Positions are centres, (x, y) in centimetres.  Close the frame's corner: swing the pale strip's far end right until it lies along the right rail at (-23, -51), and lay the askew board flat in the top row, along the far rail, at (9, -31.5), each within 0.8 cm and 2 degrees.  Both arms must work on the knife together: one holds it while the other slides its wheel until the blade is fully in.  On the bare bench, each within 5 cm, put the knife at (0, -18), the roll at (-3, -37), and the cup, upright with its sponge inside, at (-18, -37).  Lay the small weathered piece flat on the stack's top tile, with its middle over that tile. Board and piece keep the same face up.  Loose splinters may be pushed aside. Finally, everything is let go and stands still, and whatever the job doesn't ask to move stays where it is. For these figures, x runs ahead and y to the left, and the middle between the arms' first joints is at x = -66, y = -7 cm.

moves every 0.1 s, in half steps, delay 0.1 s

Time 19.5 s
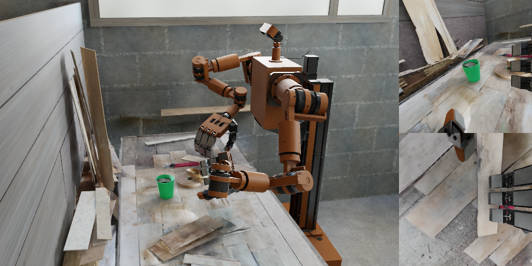C520 R527699726520593532598479499063e501615811 L502685603407535489478472593121e577670578

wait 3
R500502500
R500504500
R500506500
R500506500
R500504500
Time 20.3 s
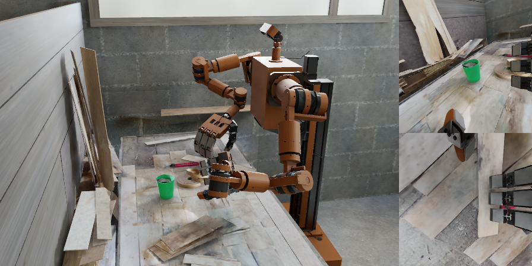C520 R527700726520593532598479499063e501616811 L502685603407535489478472593121e577670578

R500504500
R500506500
R500506500
R500504500
R500504500
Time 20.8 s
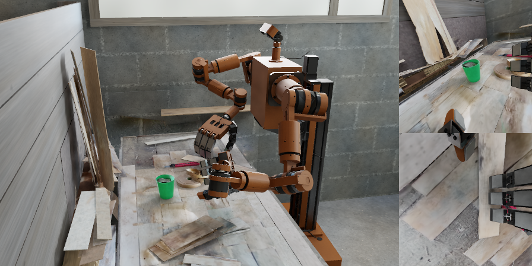C520 R527701726520593532598479499063e501617811 L502685603407535489478472593121e577670578

R500506500
R500506500
R500504500
R500504500
R500506500e501512508
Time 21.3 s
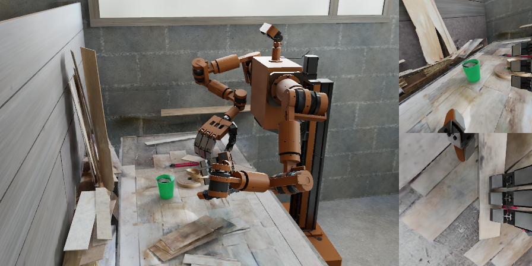C520 R527702726520593531598479499063e502618811 L502685603407535489478472593121e577670578

R500506500e501514508
R500500500
R500500500
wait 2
R500504500e500504500
R500510500e502508500
R502512500e502510500
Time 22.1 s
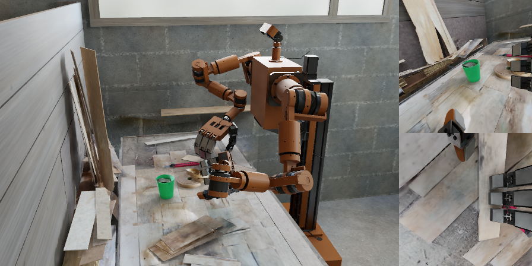C520 R527703725520593531598479499063e502619812 L502685603407535489478472593121e577670578

R502506500e502506500
hold
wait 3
R459506522500510500500e495492528
R382508566500530500500e490472577
R367504579500534500500e491466586
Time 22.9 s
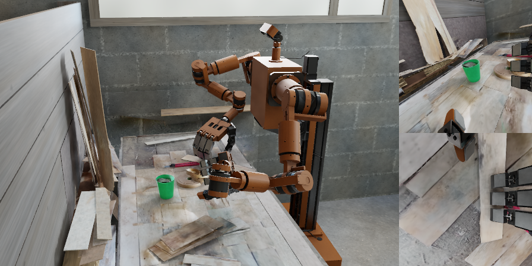C520 R522704727524593528597477494063e502620815 L502685603407535489478472593121e577670578

R429500545502518502500e497482546
R480502516
hold
hold
hold
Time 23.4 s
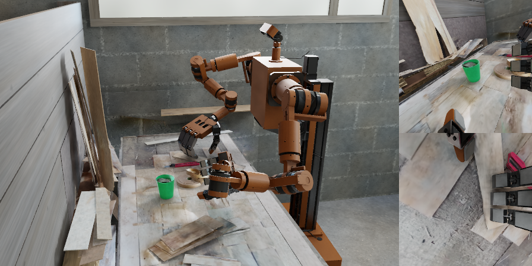C520 R506705736525593526596480481063e501616826 L502685603407535489478472593121e577670578

R459504522500510498500e500490522
R383506564500530498500e501474562
R365504580502534500500e505472569
R377508582506532505500e504478555
R456504536504512504500
R504502500
